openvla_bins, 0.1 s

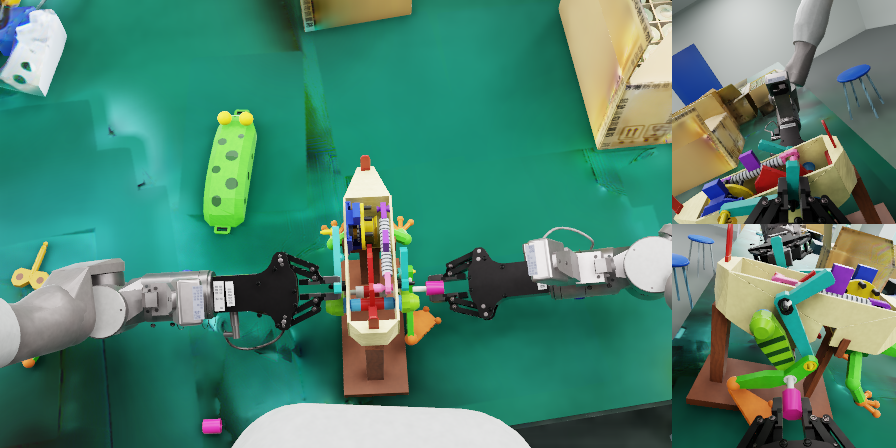R 131 83 1005, -95 13 28, -5 -96 26, 17. L -4 74 906, 100 -6 -3, 6 100 -5, 10. Camera 1010, -6 -48 -88

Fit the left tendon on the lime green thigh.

128 128 128 128 128 128 1 128 126 128 101 130 129 0
